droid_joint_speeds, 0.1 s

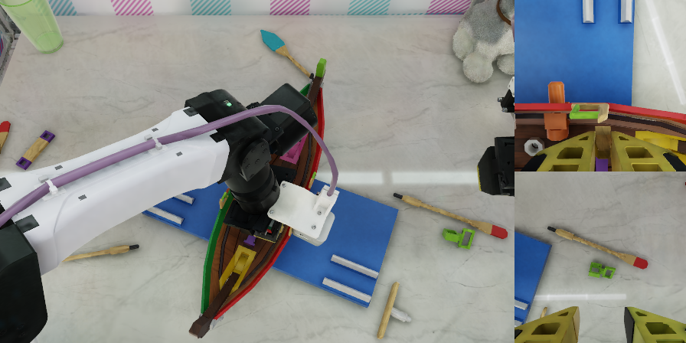R joints 0 78 72 -70 0 0, 272 -306 187, 24 0 -97, 0 -100 0, 29. L joints -47 110 88 -61 14 66, 242 -6 104, -10 -25 -96, -92 40 -1, 9. Camera 12 2 714, 46 3 -89, 1 -100 -2

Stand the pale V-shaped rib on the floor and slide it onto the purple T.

[0.00, 0.00, 0.00, 0.00, 0.00, 0.00, 0.68, 0.00, 0.02, -0.05, 0.01, 0.00, 0.00, 1.00]
